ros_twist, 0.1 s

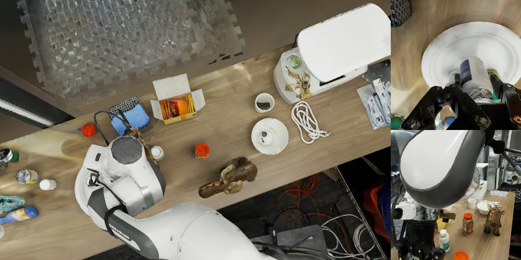R 476 389 76, -12 33 -94, -94 -34 0, 47. Camera 421 141 1138, 15 -3 -99, -17 -99 0

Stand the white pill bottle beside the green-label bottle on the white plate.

twist: {linear: {x: 0.011, y: 0.000, z: -0.054}, angular: {x: 0.00, y: 0.00, z: 0.00}}
gripper: {position: 0.007}
